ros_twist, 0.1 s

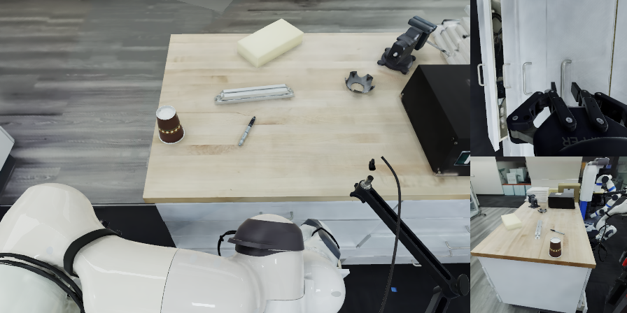R 445 -239 -253, 52 52 -67, 62 30 72, 36. Camera 28 -288 831, 51 25 -82, 44 -90 0

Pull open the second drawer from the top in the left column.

twist: {linear: {x: 0.000, y: 0.001, z: 0.003}, angular: {x: 0.00, y: 0.00, z: 0.00}}
gripper: {position: 0.036}
